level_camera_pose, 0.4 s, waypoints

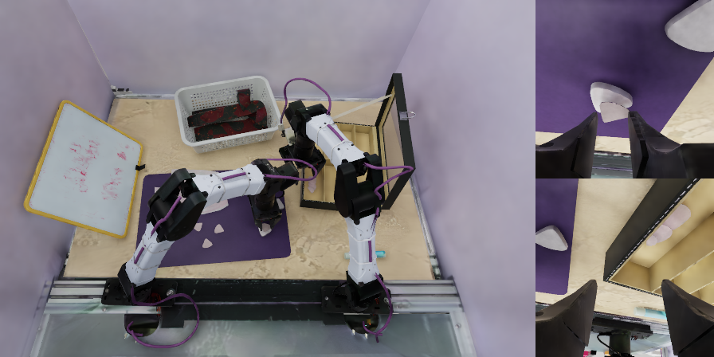R 155 898 513, 1 100 -2, 91 0 42, 62. L 35 954 370, 0 100 0, 97 0 26, 28. Camera 990, 4 87 49, 100 -4 0
R539725378501600498591500542062 L509739342500600500597500526028

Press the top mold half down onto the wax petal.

L508739342499600499597501525038
